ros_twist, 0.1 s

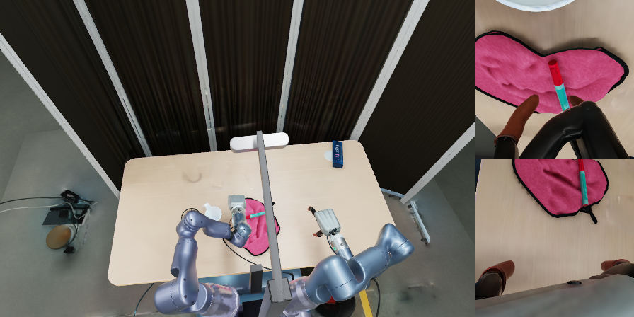R 311 -285 183, 28 43 -86, 93 9 35, 95, tips -9 77 137, -12 158 142, -21 86 87, -36 86 75, -51 88 65. L 429 22 93, -8 -41 -91, 100 -4 -7, 34, tips 26 90 117, 47 121 137, 39 78 83, 51 81 67, 66 79 55. Camera -162 50 1397, 57 -2 -82, -7 -100 -3

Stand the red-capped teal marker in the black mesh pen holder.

right_twist: {linear: {x: 0.000, y: 0.000, z: 0.000}, angular: {x: 0.00, y: 0.00, z: 0.00}}
right_gripper: {position: 0.099}
right_thumb: {thumb_x: 0.000, thumb_y: 0.000, thumb_z: 0.000}
right_index: {index_x: 0.000, index_y: 0.000, index_z: 0.000}
right_middle: {middle_x: 0.000, middle_y: 0.000, middle_z: 0.000}
right_ring: {ring_x: 0.000, ring_y: 0.000, ring_z: 0.000}
right_little: {little_x: 0.000, little_y: 0.000, little_z: 0.000}
left_twist: {linear: {x: 0.016, y: -0.011, z: -0.048}, angular: {x: -0.07, y: 0.00, z: 0.15}}
left_gripper: {position: 0.033}
left_thumb: {thumb_x: 0.000, thumb_y: 0.000, thumb_z: 0.000}
left_index: {index_x: 0.000, index_y: 0.000, index_z: 0.000}
left_middle: {middle_x: 0.000, middle_y: 0.000, middle_z: 0.000}
left_ring: {ring_x: 0.000, ring_y: 0.000, ring_z: 0.000}
left_little: {little_x: 0.000, little_y: 0.000, little_z: 0.000}
